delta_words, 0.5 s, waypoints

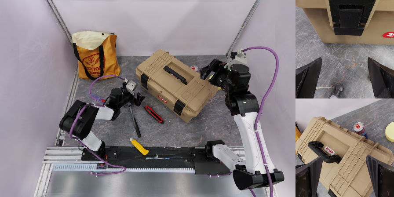R 271 601 469, -6 32 95, 92 40 -7, 82. L -81 863 520, 65 26 71, 74 -3 -67, 82. Camera 954, -2 87 49, 100 3 0

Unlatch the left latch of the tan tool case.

L right 13 up 14 away 15 tipaway 4 cw 1 tipright 1
